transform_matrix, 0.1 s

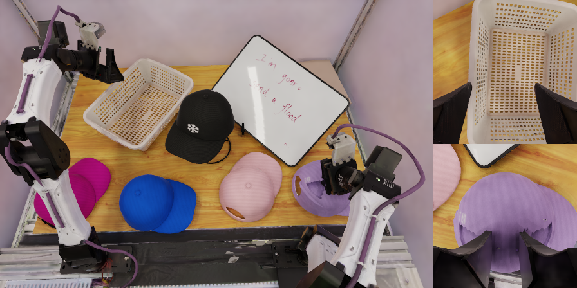R 193 -382 118, 62 11 -77, 26 -96 6, 29. L 548 291 212, 62 -46 -64, -49 -86 14, 84. Camera -84 -48 847, 49 0 -87, -3 -100 -1
right matrix: 0.740 0.257 0.622 0.193 0.238 -0.964 0.115 -0.382 0.629 0.063 -0.775 0.118; gripper: 0.029
left matrix: 0.609 -0.493 0.621 0.548 -0.229 -0.859 -0.457 0.291 0.759 0.136 -0.636 0.212; gripper: 0.084

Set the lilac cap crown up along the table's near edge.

right matrix: 0.743 0.263 0.615 0.189 0.247 -0.962 0.113 -0.383 0.622 0.068 -0.780 0.105; gripper: 0.000
left matrix: 0.609 -0.523 0.597 0.553 -0.263 -0.843 -0.470 0.299 0.749 0.129 -0.650 0.198; gripper: 0.085
